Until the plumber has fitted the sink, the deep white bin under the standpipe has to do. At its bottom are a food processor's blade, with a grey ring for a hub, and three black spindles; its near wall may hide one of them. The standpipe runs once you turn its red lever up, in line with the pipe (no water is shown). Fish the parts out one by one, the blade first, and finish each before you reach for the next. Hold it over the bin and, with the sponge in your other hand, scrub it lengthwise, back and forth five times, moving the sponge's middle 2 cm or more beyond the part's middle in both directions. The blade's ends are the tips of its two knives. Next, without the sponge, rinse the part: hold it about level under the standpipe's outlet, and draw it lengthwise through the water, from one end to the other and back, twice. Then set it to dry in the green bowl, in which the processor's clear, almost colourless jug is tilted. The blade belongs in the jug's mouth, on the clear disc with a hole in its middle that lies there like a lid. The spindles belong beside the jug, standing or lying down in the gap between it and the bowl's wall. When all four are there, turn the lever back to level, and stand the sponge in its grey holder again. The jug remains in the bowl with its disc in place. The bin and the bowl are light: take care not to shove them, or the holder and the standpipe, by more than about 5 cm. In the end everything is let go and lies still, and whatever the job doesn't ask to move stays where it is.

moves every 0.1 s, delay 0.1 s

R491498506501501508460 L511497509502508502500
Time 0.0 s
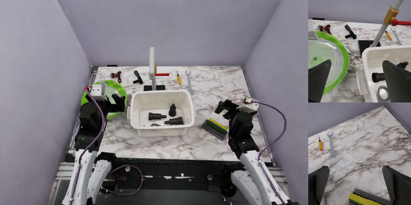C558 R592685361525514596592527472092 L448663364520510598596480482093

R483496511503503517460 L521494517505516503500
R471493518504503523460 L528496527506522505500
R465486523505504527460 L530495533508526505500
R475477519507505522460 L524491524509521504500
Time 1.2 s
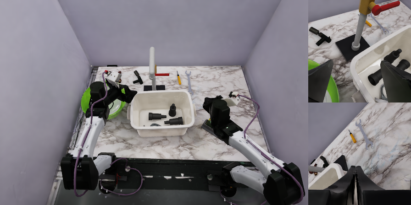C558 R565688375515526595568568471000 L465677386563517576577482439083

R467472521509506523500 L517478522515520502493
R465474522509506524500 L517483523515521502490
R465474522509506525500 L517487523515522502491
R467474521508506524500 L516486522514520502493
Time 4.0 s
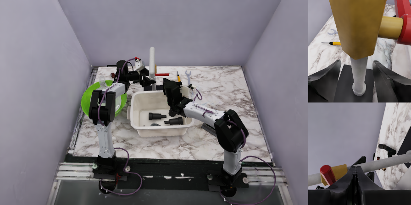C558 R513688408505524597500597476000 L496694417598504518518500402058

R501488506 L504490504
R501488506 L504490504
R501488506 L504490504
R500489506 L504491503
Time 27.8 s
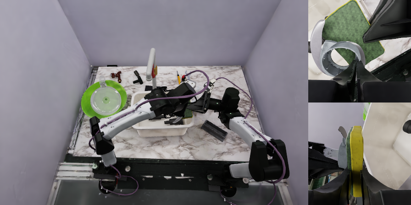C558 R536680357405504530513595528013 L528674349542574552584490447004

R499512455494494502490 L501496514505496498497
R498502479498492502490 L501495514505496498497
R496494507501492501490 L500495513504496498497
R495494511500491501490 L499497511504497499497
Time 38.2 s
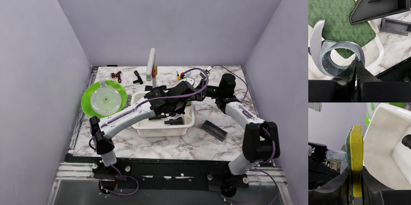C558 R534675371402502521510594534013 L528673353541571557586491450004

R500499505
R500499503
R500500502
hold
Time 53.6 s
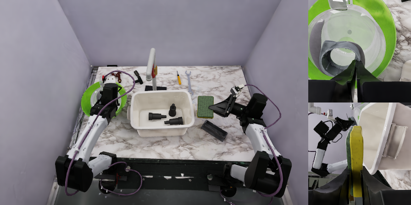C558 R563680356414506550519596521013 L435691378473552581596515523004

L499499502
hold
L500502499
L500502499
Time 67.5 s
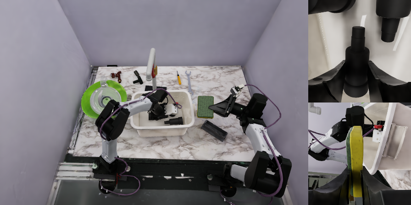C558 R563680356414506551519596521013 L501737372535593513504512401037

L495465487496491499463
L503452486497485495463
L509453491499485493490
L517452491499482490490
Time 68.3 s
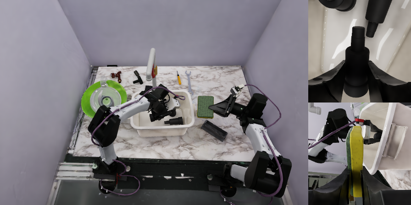C558 R563680356414506551519596521013 L505721366539590517531504405037

L526452495496474486490
L524454498495474486490
L523456499495475486490
L521456501495475485490
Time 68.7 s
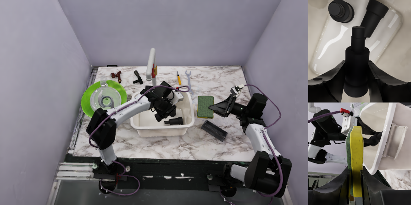C558 R563680356414506551519596521013 L513709364545586524554494416037

L520455502495475485490
L519454503495476484490
L519452505495476484490
L518453506495477483490
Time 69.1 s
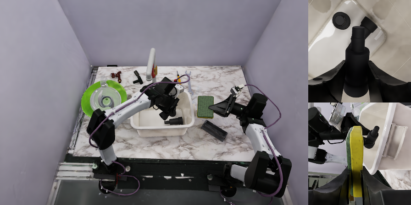C558 R563680356414506551519596521013 L517702365549583528569484429037

L517453507494477483490
L516454508494477483490
L514454509493477483490
R490505511500502494490 L512458510494479484490
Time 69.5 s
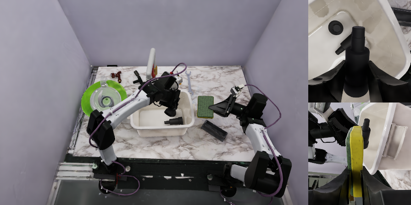C558 R563680356414506551519596521013 L522692367553577534579469447037

R481511522499504488490 L510463511494481485490
R477512527499505485490 L508470510495484488490
R471513530501502482490 L507470512496485488490
R471516530501502480490 L506469515497485489490
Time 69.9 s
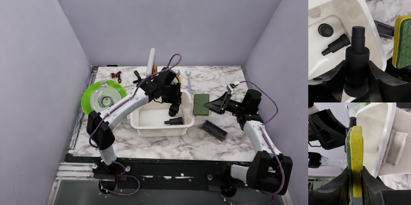C558 R558680361415513551527594521013 L525683368557573538581456463037

R475515526501501482490 L505473515498487490490
R478517523502500483490 L503480514500490493490
R484518519502500484490 L501490511500494496490
R485518518502500485490 L501494510501496498490
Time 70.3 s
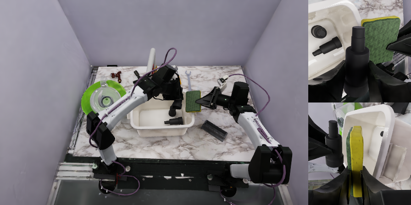C558 R549684368418527551542588521013 L526677369559570541581448473037

R487514514502499487490 L501493509502497499490
R488507510503499490490 L500494510502497499490
R490501508503498493490 L500494509502498499490
R490498506503498495490 L501495508
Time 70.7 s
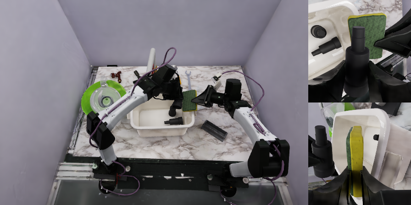C558 R545686371420534550549584521013 L526677370559569542581448474037

R490496506503498496490 L501497506
R490497505503498497490 L501498504
R490496505503497497490
R491496505503497497490
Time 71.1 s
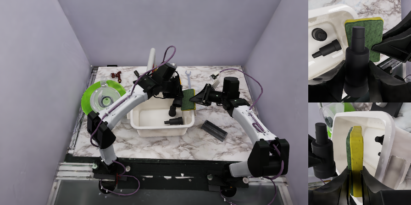C558 R543685371421535550551583523013 L526676372558569544581447474037

R493498505502498497490
R494499503502498498490
R496501502502498498490
R496501503502498498490
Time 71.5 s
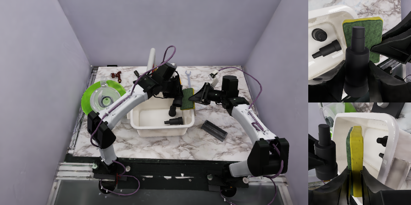C558 R542684372421536549552582523013 L526676372558569544581447474037

R496501503502498498490
R496501503502498498490
R496500503
R498500501
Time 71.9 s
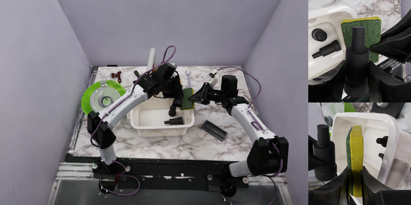C558 R542684372421537548552582524013 L526676372558568544581447474037

hold
hold
hold
R499498497499506502490
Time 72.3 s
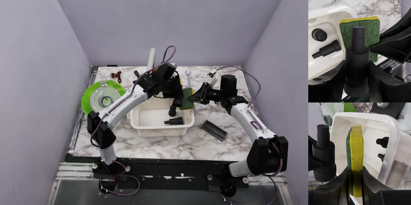C558 R541685373420537548553581526013 L526676372558568544581447474037

R499497493498511503490
R498495489497516505490
R498493484497520506490
R499491486498522508490
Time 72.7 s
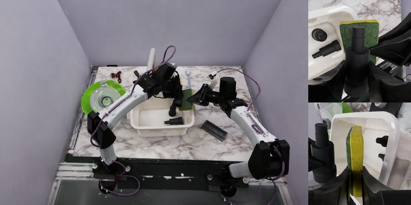C558 R540685370424538553554581520013 L526676372558568544581447474037

R499492489498524509490
R497487497498519507490
R494480503498513506490
R496473517499509504490
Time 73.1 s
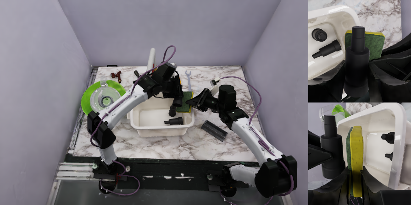C558 R538682366432535564554584510013 L526676372558568544581447474037

R499465526500506504490
R504469537500505503490
R507473542500504503490 L500503498
R503479519503503504490 L502506493
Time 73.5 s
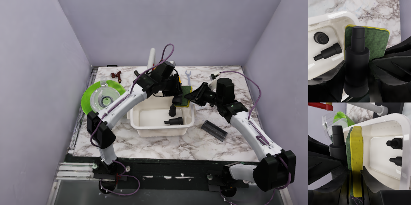C558 R537677372435538566554584505013 L525674374558567547581447475037

R499483493505502505490 L503506491498502501490
R493489467505500505490 L503506492
R490495455504500505490 L502506494
R486499450502499505490 L499505499
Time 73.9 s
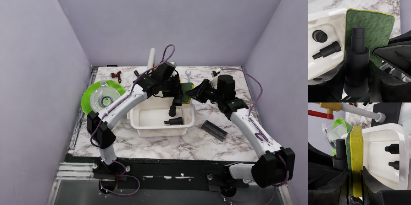C558 R539675372439538570556583504013 L527675371559569542581447474037

R481499448501498506490 L498502506
R475497445500495507490 L498497512504496499490
R479492467500492508490 L497492519506494498490
R486485493501491510490 L498491521507494497490
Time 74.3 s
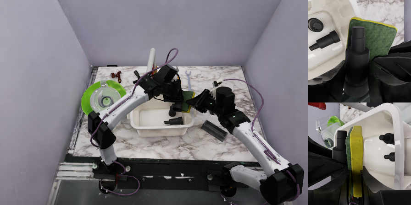C558 R537680360443541572560580501013 L527678367558572537581448473037

R495477522502493511490 L499491520507494497490
R499474536503494510490 L499491518506495497490
R502470543505496509490 L500493513504497497490
R505468544507497507490 L500498503
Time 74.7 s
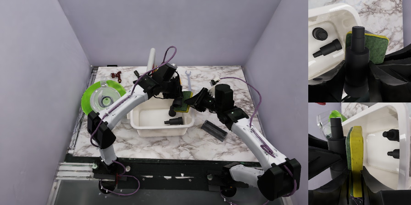C558 R537679368439542567556583500013 L526676373558568546581448474037

R507467544508497506490 L501501495
R501473518508498506490 L500504491497502501490
R495479490507498506490 L500505490496502502490
R489486465507498506490 L500505490497502502490
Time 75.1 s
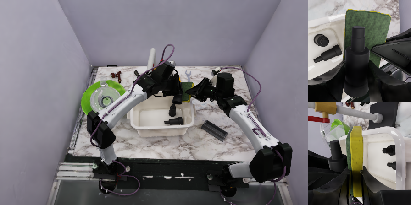C558 R539676377438540568555583501013 L526675375558566547581447474037

R487493453505498505490 L500504492498501502490
R485497449504498506490 L499501498
R481496448502497507490 L498498507502498500490
R475495446501495508490 L498495513504496498490
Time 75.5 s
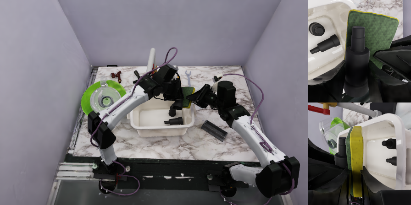C558 R539677368442539572557582502013 L527678367559571538581448473037

R479491468501492508490 L498491520507495497490
R486486492500491509490 L499490523508494497490
R495479521502493510490 L501492521508495497490
R499475536503494509490 L502494516506496497490
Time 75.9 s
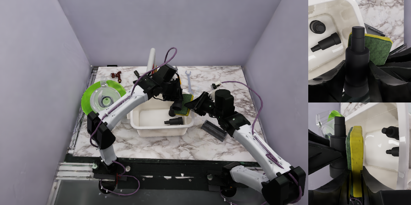C558 R536679361441540570558581502013 L526677368558571540581448474037

R503472542504496508490 L502496509503498498490
R506470544506497507490
R507468544507497506490 L502504493497503501490
R502474517508498505490 L501506490496503501490
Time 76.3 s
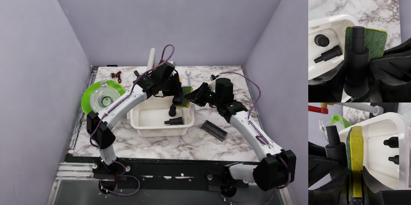C558 R538678373438541567555583500013 L526674375558566549581448475037

R495480490508498505490 L501506489495503502490
R489486465507498505490 L500506490496503502490
R487494452505498505490 L500505493497502502490
R485498449503498505490 L500502499
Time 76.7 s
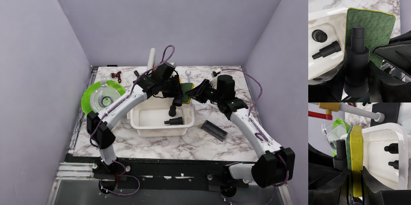C558 R539676373439539569556583503013 L526676371559568543581447474037

R482497449502497507490 L499498507503498500490
R477496447501495507490 L500495514505496499490
R481492469501493508490 L499492521507495498490
R487486494501492509490 L500490523508494497490
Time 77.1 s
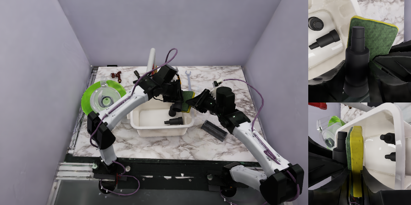C558 R538679362444540572559581501013 L526678366558573536581448474037

R495478522502493510490 L501490522508495497490
R499474536503494510490 L501491518507496497490
R503470543505495508490 L502493510504498498490
R505469543507497507490 L502497500
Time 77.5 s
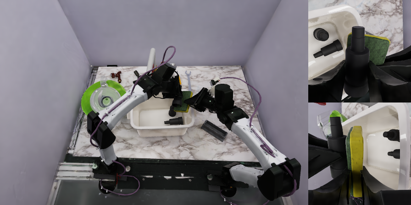C558 R537679366439541567556583500013 L526676373557568546582448475037

R507467544508497506490 L503501493498503500490
R501473517508498506490 L502503490497503501490
R495480491507498506490 L502504490496503501490
R489486465507498505490 L501504490496503501490
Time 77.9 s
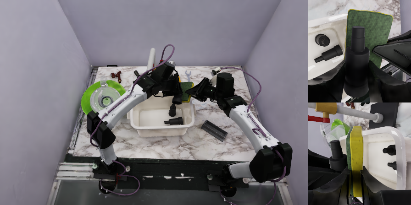C558 R539676377438540567555583501013 L526675375557567548582448475037

R487493453505498505490 L500502492498502501490
R485496449504498505490 L500499498
R481495448502497507490 L499495506503498499490
R475494446501495508490 L499493512505497498490
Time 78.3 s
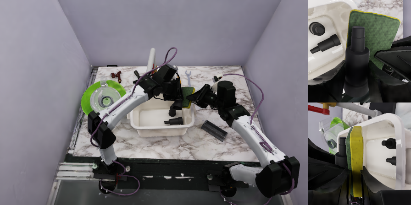C558 R539677368442539572558582502013 L527678367558572538581448474037

R479491468501492508490 L498490519507495497490
R485486492501491510490 L499488523508494496490
R494477520502492511490 L500488521508494496490
R498473535503493510490 L500489520507495496490
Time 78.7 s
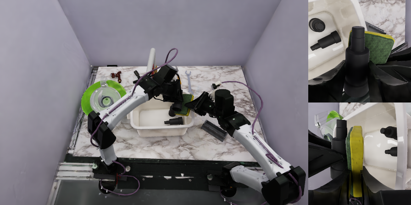C558 R536680361441541569558581501013 L526678368557572539582449474037

R502469543505495509490 L501490514506497497490
R504468544507496507490 L501495505502499498490
R506467543508497506490 L502500495
R501474517508498506490 L501503491497502501490
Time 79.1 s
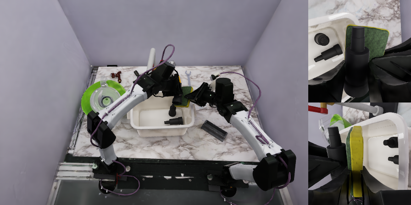C558 R538678373438541567556583500013 L526675375558566548581448475037

R495480490507498506490 L500505490496502501490
R490486465507498506490 L500505490496502501490
R487493453505499505490 L499504492497502501490
R485497448503499506490 L499502498
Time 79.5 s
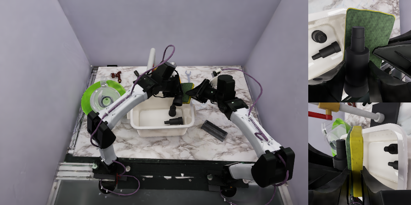C558 R539676372439538570556583504013 L527676371559569542580447474037

R481497448501497507490 L497499506502498500490
R475496446501495508490 L498496513505496499490
R479492468500492508490 L498493520507494498490
R486486494501491509490 L498492521508494498490
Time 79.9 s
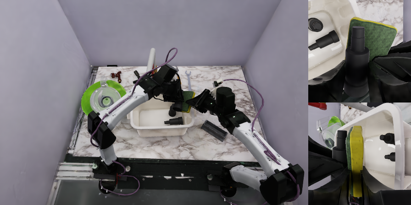C558 R537680360443541572559581501013 L527678367559572536581447474037

R495477522502493510490 L499492519508495497490
R499473536503494510490 L500493516506496498490
R503470542505495508490 L500496508503498498490
R505469543506496507490
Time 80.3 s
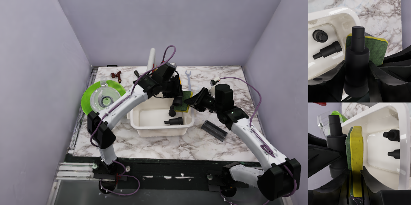C558 R537679368439541567556583500013 L526675374558567548581448475037

R507468544508497506490 L501504491497503501490
R501473517508498506490 L500507488496503502490
R495479490508498506490 L499507488495503502490
R490485467507498505490 L499507488496503502490
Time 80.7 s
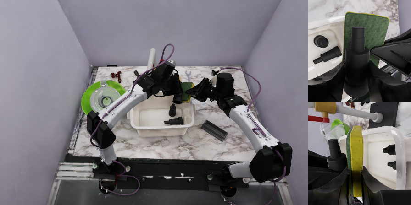C558 R539676377438540567555584501013 L526674375558566548581447475037

R488490458506498505490 L499506490497502502490
R487493459505499505490 L498503497
R486493463503498507490 L497499506502498501490
R485492470502496507490 L498496513504496499490
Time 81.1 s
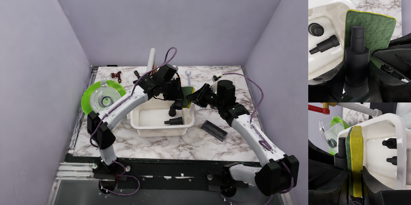C558 R539677368442539571557582502013 L527677367559571538580447473037

R484493471502494508490 L498494517505495499490
R482494471501492508490 L499493519506495499490
R481495469500491508490 L499493520507495498490
R480495469500491508490 L500491521508494498490
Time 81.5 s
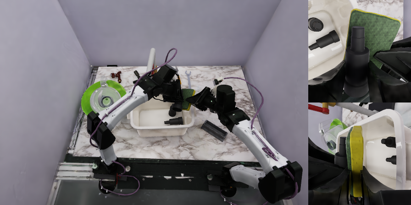C558 R538678365444539573558582501013 L526678366558572537581448474037

R481492472501492508490 L501491520507495497490
R483490476502493509490 L503491516506497497490
R486490479502494509490 L504493510504499497490
R487491482501495509490 L504495506503500498490
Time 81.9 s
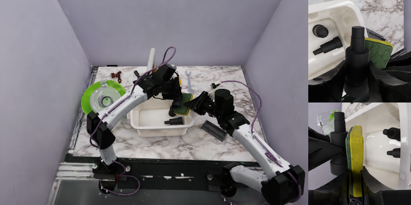C558 R536679360441539571558582503013 L525677371557570543582448475037

R488491485501495508490 L504497502
R489491487501496508490 L503498501
R489491488501495508490 L502499501
R489491488501495508490 L502499500
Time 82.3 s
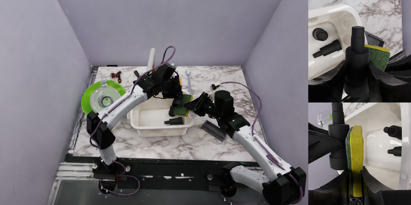C558 R535679359441539571558582503013 L526676372558568544581448475037

R489491489501495508490 L502500499
R489491489501495508490 L501500499
R490490490502495508490
R491489493502495506490 L501500498
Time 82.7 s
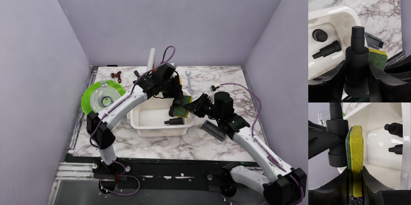C558 R535680357440538570556583502013 L526675372558568545581447474037

R492489495502496505490 L501501498
R493490497502496504490 L501503498
R494491497502496503490 L501503498
R494491497503496503490 L501503498
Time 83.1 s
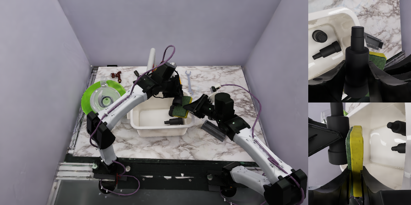C558 R534679357439537570554584502013 L526675372559567545581447474037

R494492498503496502490 L501504498
R495492498503497502490 L501504498
R496493498502497502490 L501504498
R496493499502497502490 L501504498
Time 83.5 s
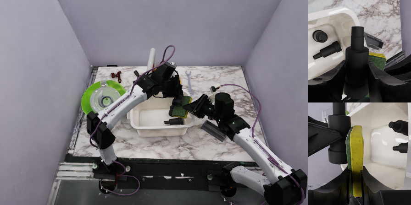C558 R534679357438536570553585503013 L526675372558567545581448473037

R496493499502497502490 L501504498
R500503494503495501490 L501504498
R504513490503492501490 L501504498
R519513490502491501490 L502504498
R536510496501493499490 L502504498
R539507503501497496490 L501504498
